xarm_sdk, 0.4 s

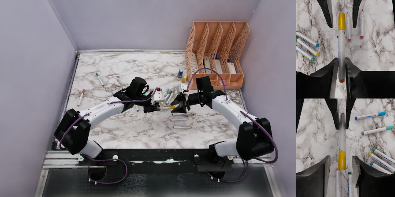R 237 -92 150, -2 93 -38, 100 2 -1, 38. L 234 -15 142, 1 -86 -50, -100 -2 0, 12. Camera -160 44 959, 48 -1 -88, -1 -100 0
right.set_servo_cartesian([236.7, -91.8, 149.7, -178.4, -67.9, 89.5])
right.set_gripper_position(365)
left.set_servo_cartesian([234.0, -15.1, 142.0, 179.5, -59.9, -88.7])
left.set_gripper_position(117)

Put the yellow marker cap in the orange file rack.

right.set_servo_cartesian([236.9, -91.9, 149.5, -178.5, -67.8, 89.5])
right.set_gripper_position(350)
left.set_servo_cartesian([234.8, -15.6, 142.8, 179.9, -60.0, -89.0])
left.set_gripper_position(0)
